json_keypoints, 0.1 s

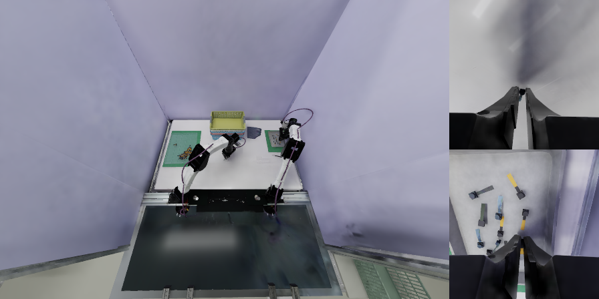R 506 -501 27, 38 3 -92, 0 -100 -3, 6. L 318 -8 28, 9 -9 -99, -67 -74 0, 7. Camera -169 17 954, 52 -1 -85, -1 -100 1
{"right": {"points": [459.8, -504.0, 137.6, 505.8, -487.8, 27.2, 505.7, -513.9, 26.4]}, "left": {"points": [307.0, 2.0, 146.7, 309.3, -18.4, 27.7, 327.5, 1.7, 27.7]}}

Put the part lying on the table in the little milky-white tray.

{"right": {"points": [460.6, -504.3, 141.5, 510.4, -492.5, 32.4, 510.3, -514.2, 32.2]}, "left": {"points": [307.0, 2.3, 134.3, 310.6, -15.7, 15.3, 325.0, 0.2, 15.2]}}
